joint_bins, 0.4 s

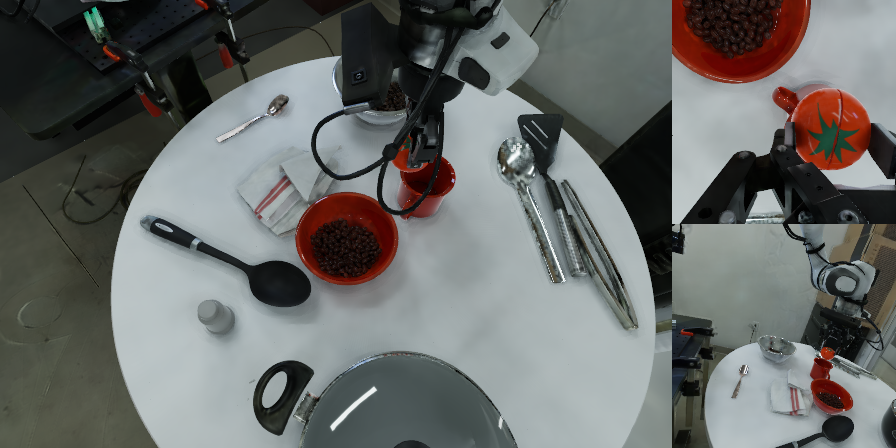R joints 6 41 -4 -98 5 140 -41, 674 36 166, 1 2 -100, -66 75 0, 52. Camera 812 -285 579, -30 34 -89, 75 67 0

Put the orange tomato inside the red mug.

133 137 129 136 129 130 141 37
